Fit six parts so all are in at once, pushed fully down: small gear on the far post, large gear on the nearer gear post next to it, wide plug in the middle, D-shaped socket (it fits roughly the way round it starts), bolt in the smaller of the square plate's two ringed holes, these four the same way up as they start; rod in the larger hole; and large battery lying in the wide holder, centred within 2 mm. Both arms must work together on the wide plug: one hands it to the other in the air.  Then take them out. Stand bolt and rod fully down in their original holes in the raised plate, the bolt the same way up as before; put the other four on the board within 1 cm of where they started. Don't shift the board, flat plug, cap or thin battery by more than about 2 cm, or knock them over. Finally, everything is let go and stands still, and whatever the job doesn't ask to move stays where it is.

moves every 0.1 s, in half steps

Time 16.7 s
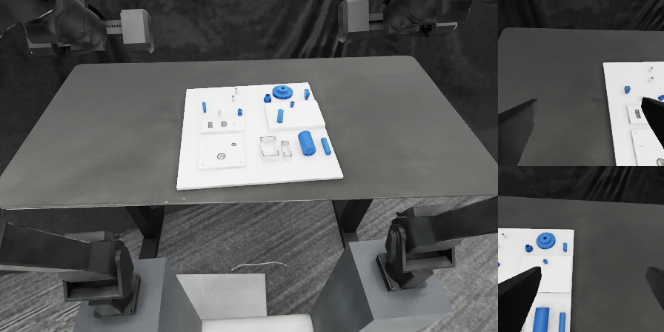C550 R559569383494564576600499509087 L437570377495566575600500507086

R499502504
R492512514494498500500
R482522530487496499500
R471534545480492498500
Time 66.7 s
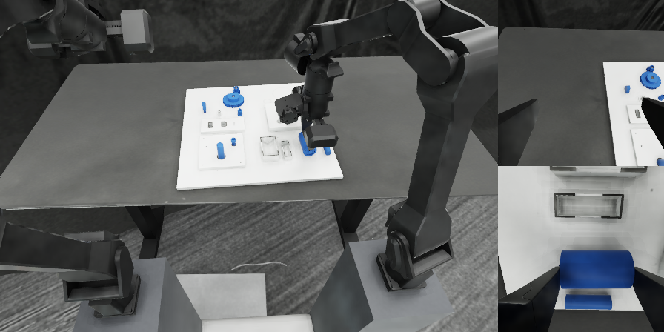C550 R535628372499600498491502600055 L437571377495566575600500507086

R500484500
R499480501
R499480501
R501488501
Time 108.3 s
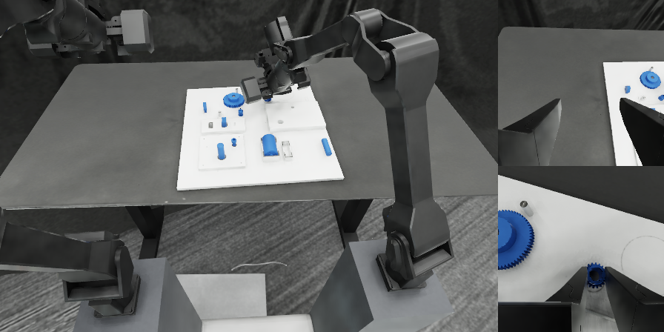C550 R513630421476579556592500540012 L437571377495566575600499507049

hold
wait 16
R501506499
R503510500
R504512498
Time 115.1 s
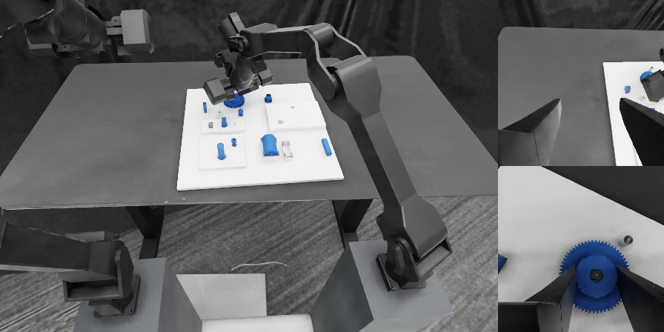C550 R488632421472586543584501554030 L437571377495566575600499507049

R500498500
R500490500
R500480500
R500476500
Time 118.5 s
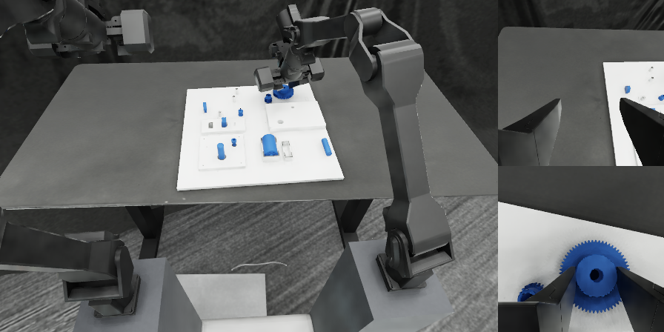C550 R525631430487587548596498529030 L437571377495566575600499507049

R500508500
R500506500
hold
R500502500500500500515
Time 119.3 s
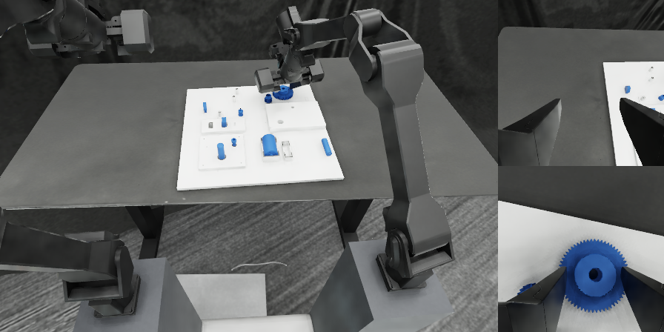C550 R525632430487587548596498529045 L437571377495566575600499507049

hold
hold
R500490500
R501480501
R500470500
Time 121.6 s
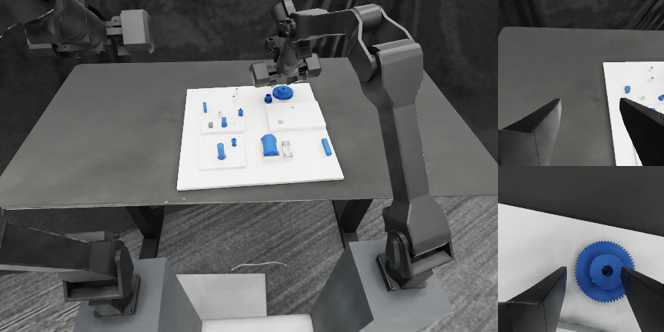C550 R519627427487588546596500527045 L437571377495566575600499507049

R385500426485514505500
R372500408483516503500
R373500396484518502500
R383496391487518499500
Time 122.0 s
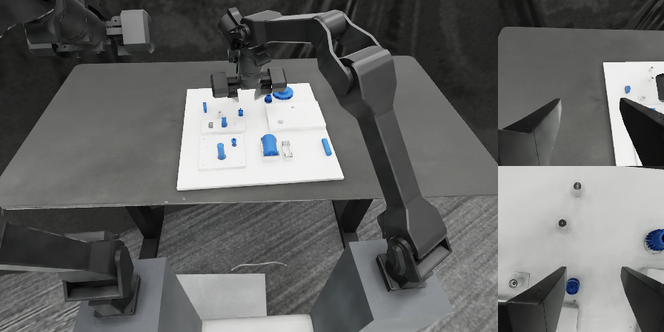C550 R495626408491592538599503516045 L437571377495566575600499507049

R404494398490516499500
R429494415493512499500
R459498450497508497500
R485496481
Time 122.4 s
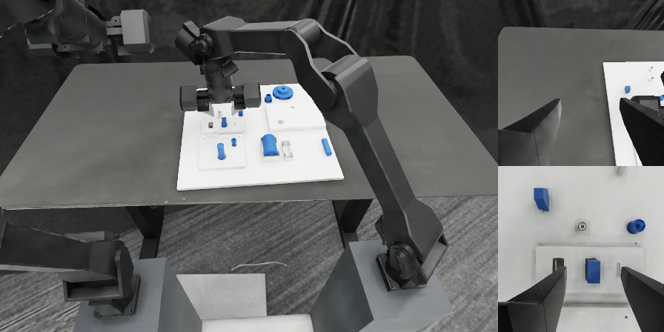C550 R482625393496594535600501509045 L437571377495566575600499507049

R497500497
hold
hold
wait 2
R500508500500500500482
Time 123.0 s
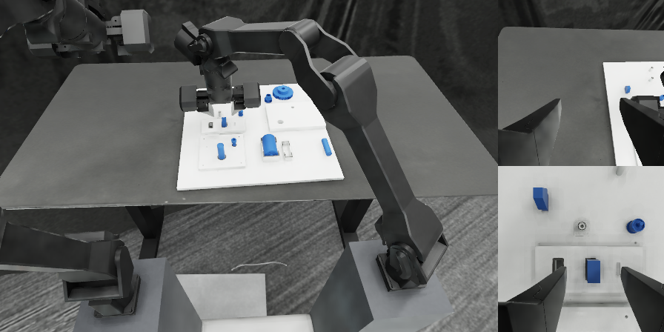C550 R482625393496594535600501508045 L437571377495566575600499507049

R500516500500500500482
R500522500500500500494
R500522500500500500506
R500520500
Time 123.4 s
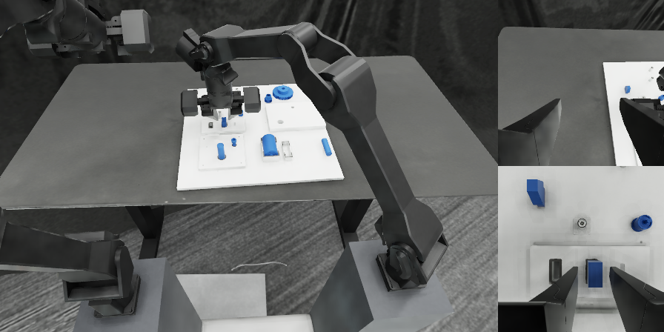C550 R482629393496594535600501508026 L437571377495566575600499507049

R500520500
R501514499
R500508500
R500504500500500500480
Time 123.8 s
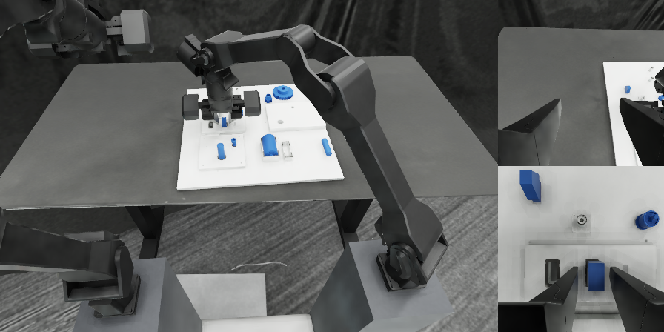C550 R482632393496594535600501508020 L437571377495566575600499507049

R500502500500500500480
R500500500500500500493
hold
hold
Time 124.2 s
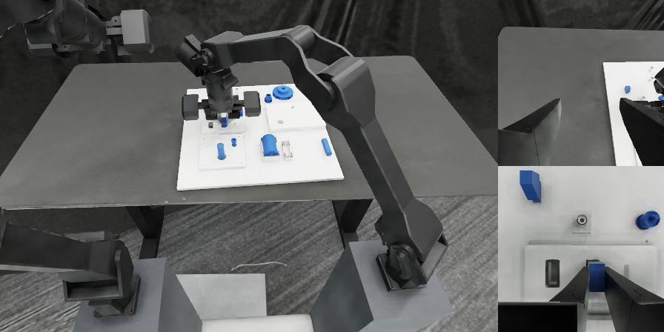C550 R482632393496594535600501508009 L437571377495566575600499507049

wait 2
R500498500
R500488500
R500478500
R500474500
R500472500
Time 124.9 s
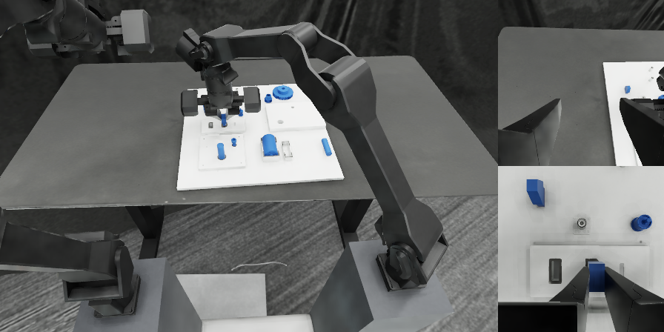C550 R482628393496594535600501508009 L437571377495566575600499507049

R500472500
R501472499
R500474500
R500474500
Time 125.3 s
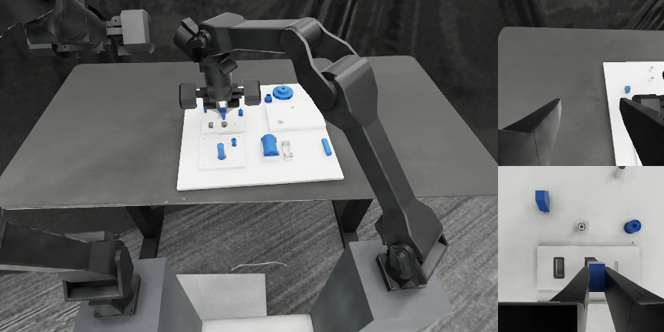C550 R482623393496594535600501508009 L437571377495566575600499507049

R500484500
R501494499
hold
hold
R513502512
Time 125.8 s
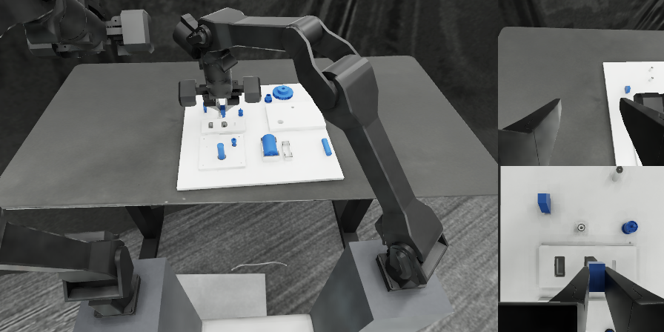C550 R483622393496594535600501508009 L437571377495566575600499507049

R552506544497500500500
R605512581496500499500
R655516604493500499500
R686518606
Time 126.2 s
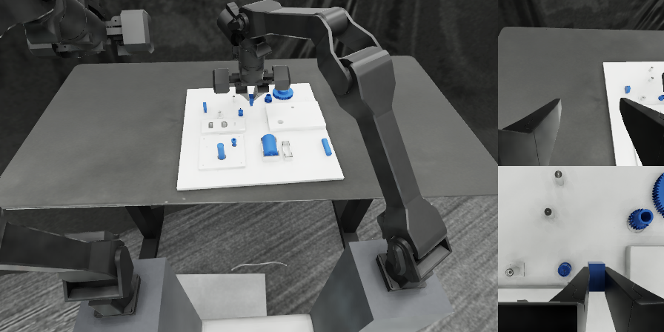C550 R506624409496595532600501508009 L437571377495566575600499507049

R699518593
R688516572
R655510549
R598506525
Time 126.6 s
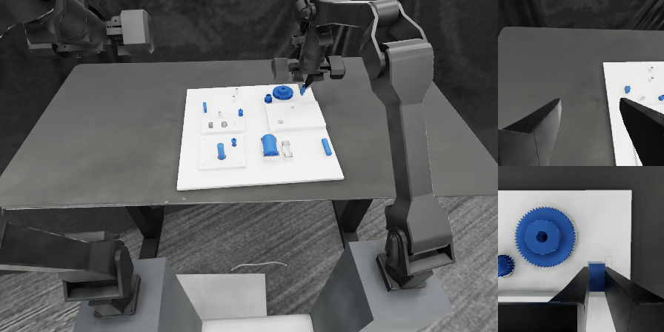C550 R538626422496595531600502508009 L437571377495566575600499507049

R540504508
R504502501
R496502499
hold
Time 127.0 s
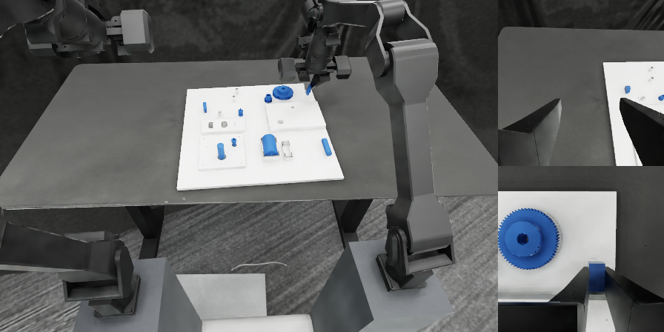C550 R542627423495595531600502508009 L437571377495566575600499507049

hold
hold
R501508499500500503500
R500516500
R500512500
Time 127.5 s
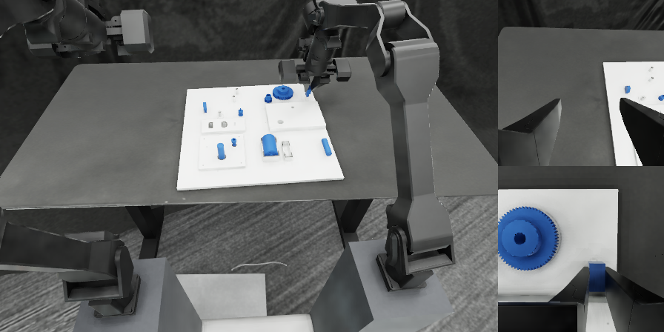C550 R542629423494595531600504508009 L437571377495566575600499507049

R500510500
R499514499
R499514499
R500510500
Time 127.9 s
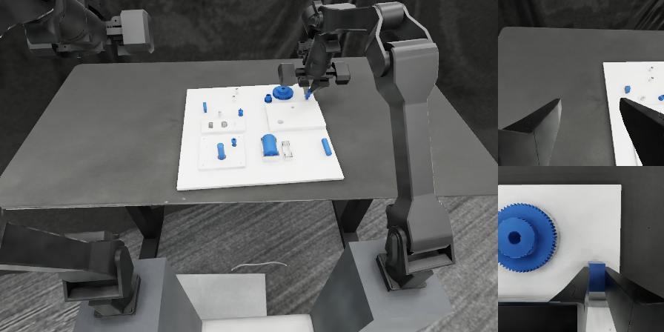C550 R542631423494595531600504508009 L437571377495566575600499507049

R500508500
R499506499
R501504499
R501502499500500500515
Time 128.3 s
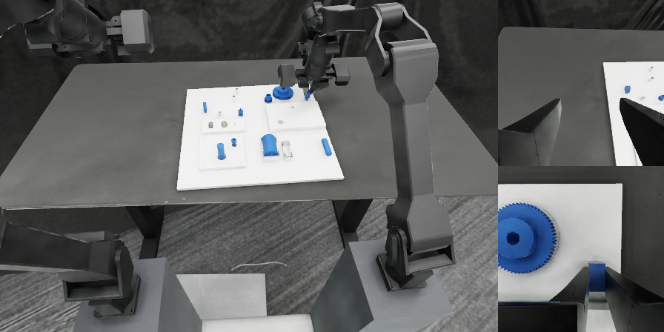C550 R542632423494595531600504508009 L437571377495566575600499507049

R500502500500500500515
R499500499500500500510
hold
hold
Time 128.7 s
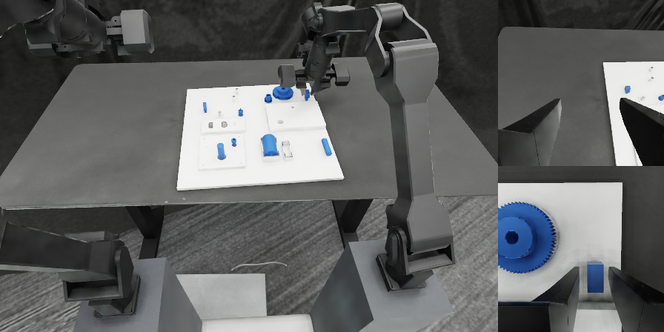C550 R542632423494595531600504508024 L437571377495566575600499507049

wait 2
R501492499
R500484500
R501478501
R500476500
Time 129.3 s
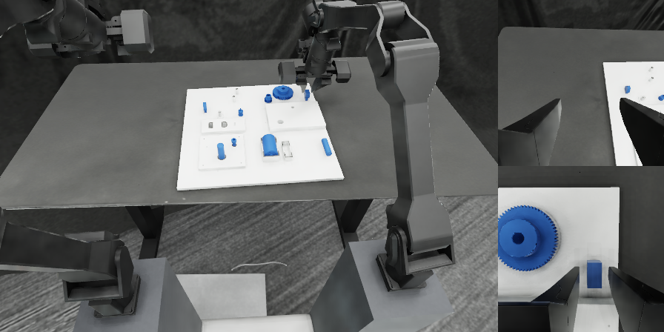C550 R542629423494595531600504508024 L437571377495566575600499507049

R500478500
R500478500
R499486501
R500494500
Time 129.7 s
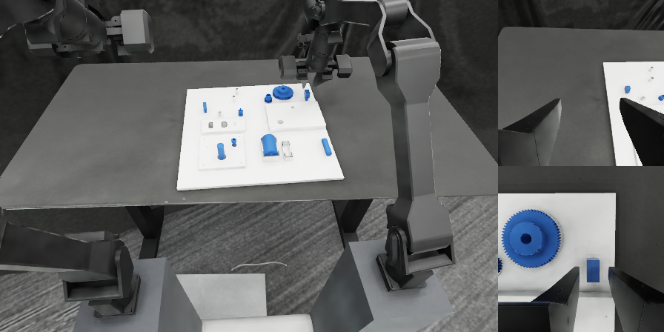C550 R542626423494595531600504508024 L437571377495566575600499507049

hold
hold
R480500492500494500500
R428500465499480499500
R365500424496462496500
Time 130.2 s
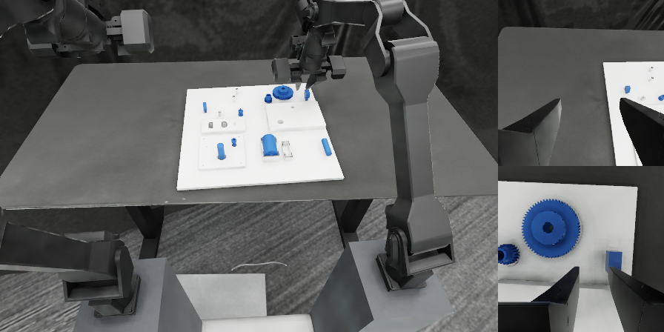C550 R533625418491595530599504517024 L437571377495566575600499507049

R323500384493446493500
R314502350491438495500
R332502334493436493500
R364504335493440493500
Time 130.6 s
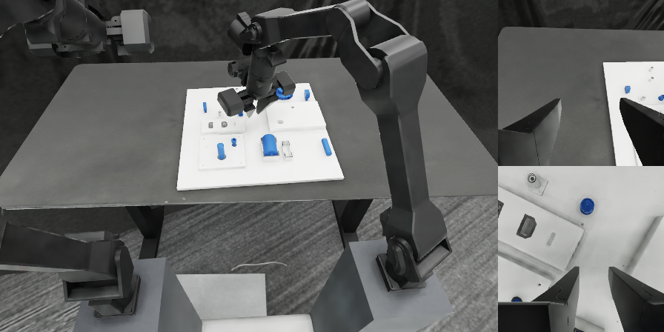C550 R502625393486597521586502551024 L437571377495566575600499507049

R405504359494452494500
R448504409496470496500
R481502462499488499500
R497500494
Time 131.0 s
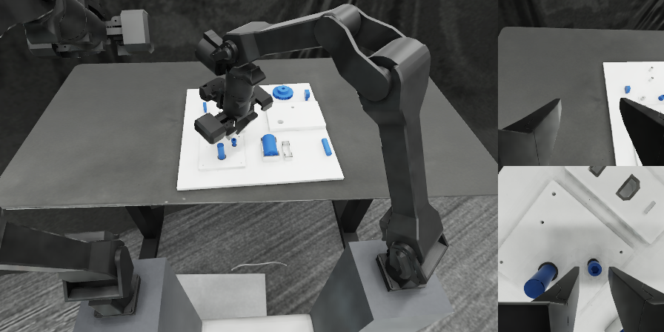C550 R489625373484598514571502570024 L437571377495566575600499507049

hold
hold
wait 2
R500508500
R500514500
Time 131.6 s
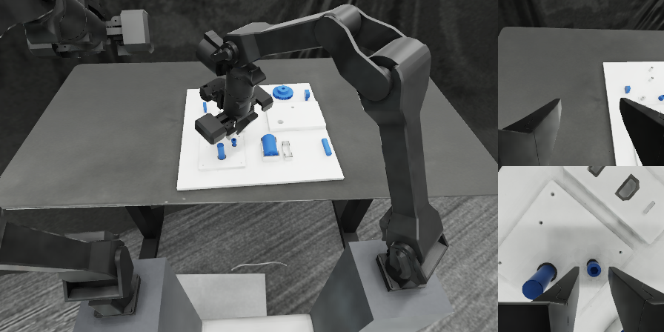C550 R489626373484598515572502570024 L437571377495566575600499507049

R500516500
R500516500
R500514500
R500514500
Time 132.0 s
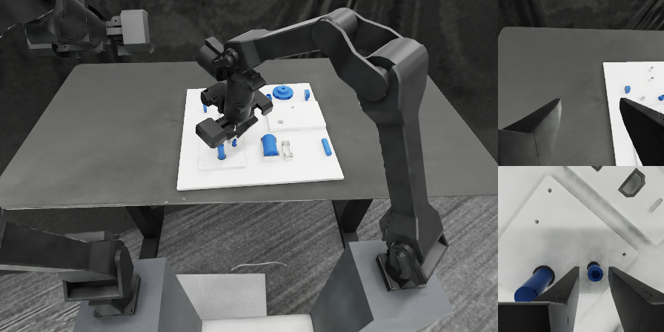C550 R489629373484598515572502570024 L437571377495566575600499507049

R500510500
R500506500
R500506500
R500504500500500500482
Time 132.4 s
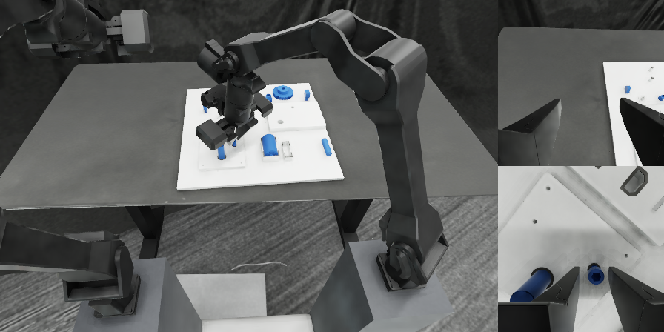C550 R489630373484598515572502570018 L437571377495566575600499507049

R500502500500500500482
R500500500500500500495
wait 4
R500498500
R500488500
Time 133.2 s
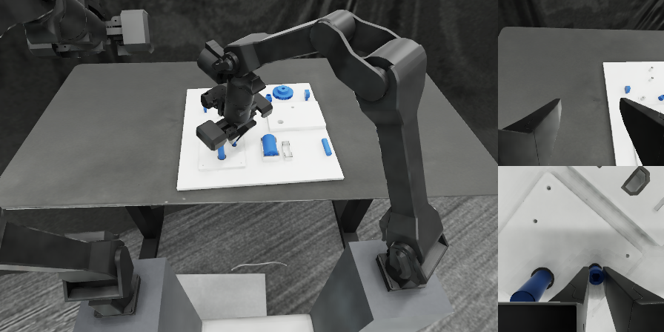C550 R489630373483598514571502570009 L437571377495566575600499507049

R500480500
R500474500
R500476500
R501486499
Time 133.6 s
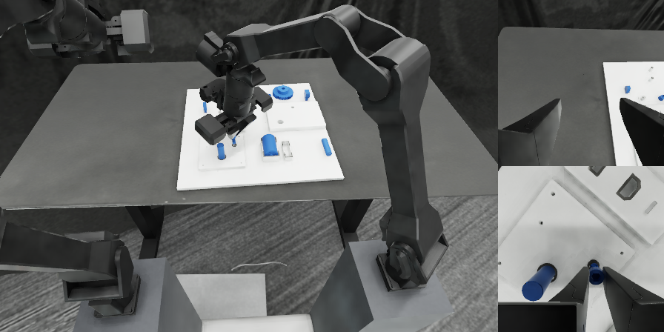C550 R489626373483598514571502570009 L437571377495566575600499507049

R500494500
hold
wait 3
R515500519501506501500
R553496567507520510500
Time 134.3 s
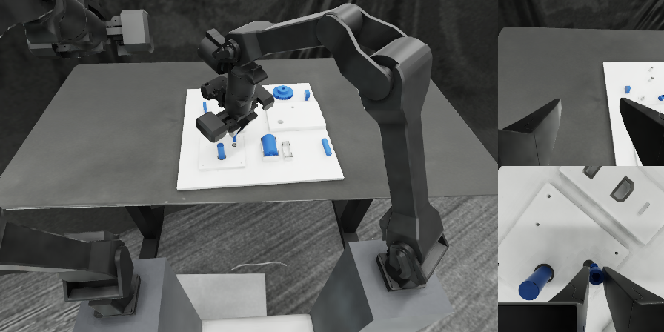C550 R492625376483597516574502568009 L437571377495566575600499507049

R606494618516538518500
R653490643523550522500
R672486636526550519500
R662486608524544515500
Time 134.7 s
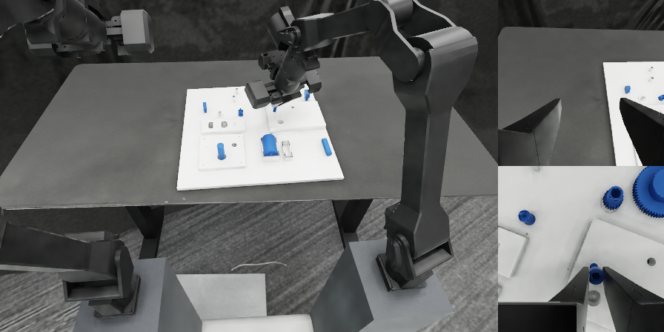C550 R521624403479590537591504541009 L437571377495566575600499507049

R612490562517528508500
R547494523507512504500
R509500503
hold
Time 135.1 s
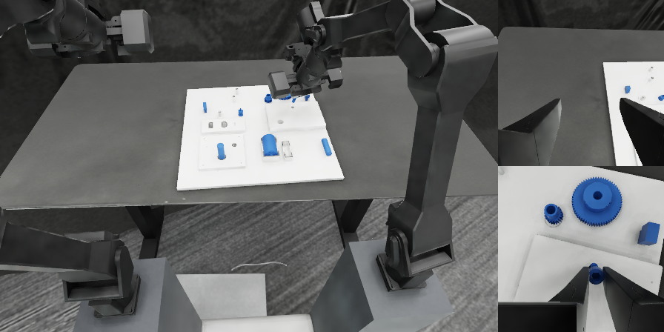C550 R530623408480588544594505533009 L437571377495566575600499507049

hold
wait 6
R499508499
R500514500
R500512500
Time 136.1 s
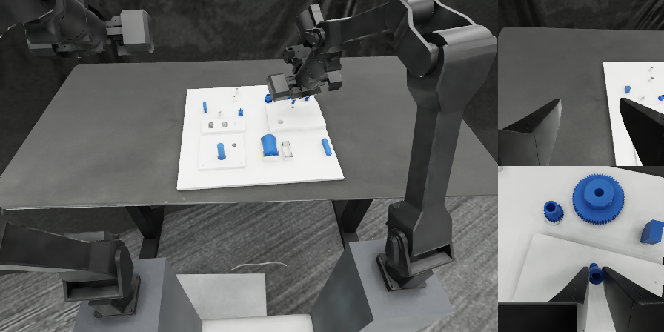C550 R530624408480588544594505533009 L437571377495566575600499507049

R500512500501500499500
R500512500
R500512500
R500508500
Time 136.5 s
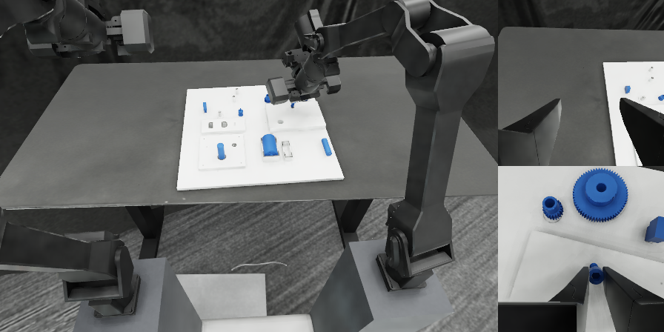C550 R530626408480587544594505533009 L437571377495566575600499507049

R500508500
R501506499
R501504496
R501504493
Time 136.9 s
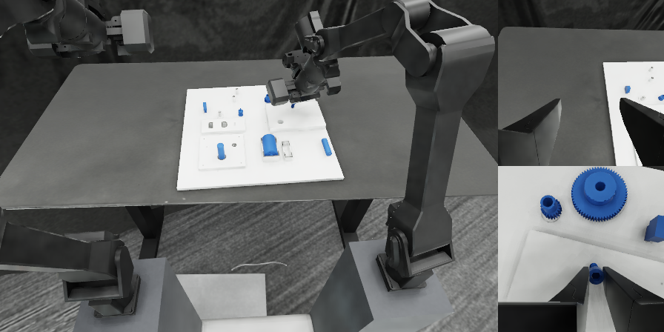C550 R530627408480587545594504533009 L437571377495566575600499507049

R500506494
R500502500486500495500
R500504503473500491500
R497500503479500493500
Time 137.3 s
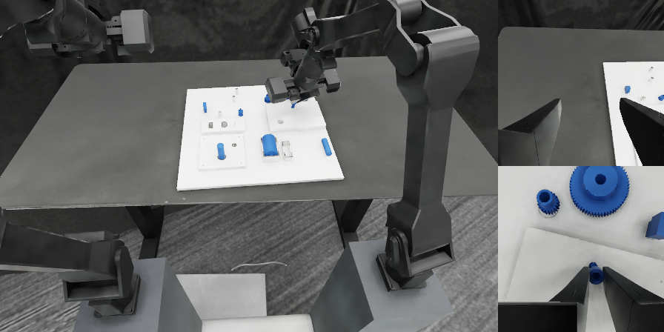C550 R530627408484592536594504533009 L437571377495566575600499507049

R497502503480500495500
R499504504476500494500
R500500506477500492500
R499504501487500496500
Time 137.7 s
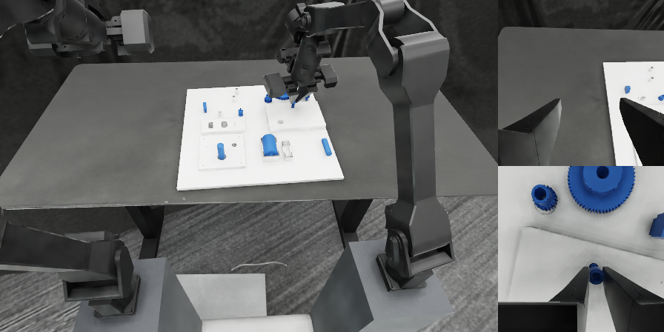C550 R530628409488597522595505532009 L437571377495566575600499507049

R499506501
R499510501
R499510501
R500510500
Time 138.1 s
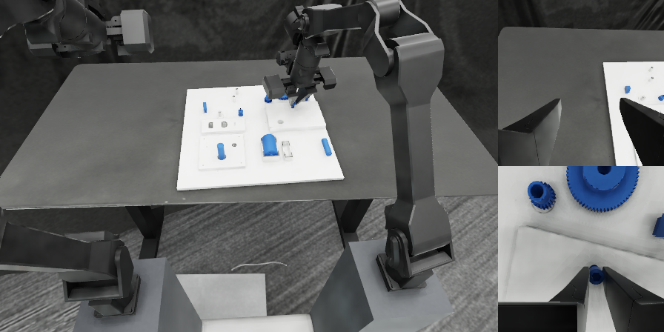C550 R530630409488597521595505532009 L437571377495566575600499507049

R500508500
R500506500
hold
hold
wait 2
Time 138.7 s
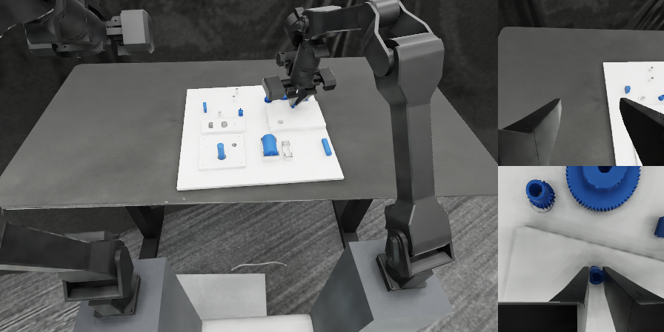C550 R530630409488597521595505532009 L437571377495566575600499507049

R500500500500500500516
R500500500500500500516
R500500500500500500510
hold
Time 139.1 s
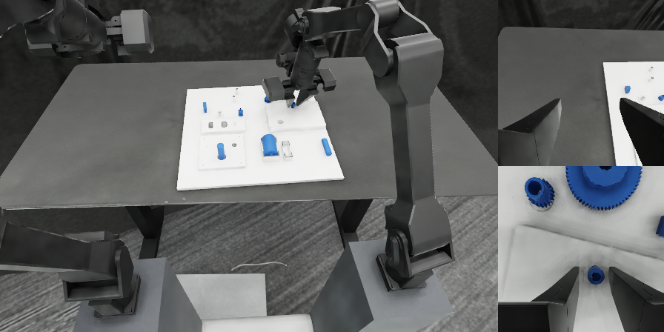C550 R530631408488597521595505532024 L437571377495566575600499507049

hold
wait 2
R500490500
R500480500
R500474500500500500507
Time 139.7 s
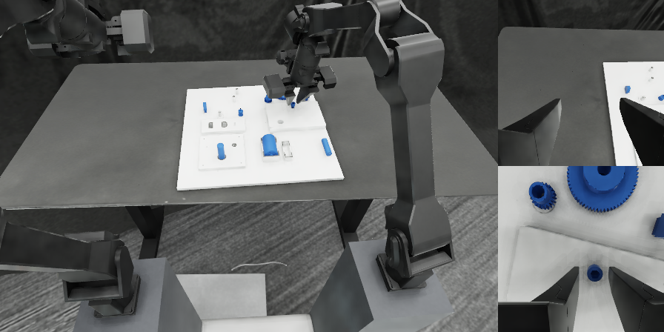C550 R530629409488597521595505532024 L437571377495566575600499507049

R500476500500500500507
R500486500
R500494500
hold
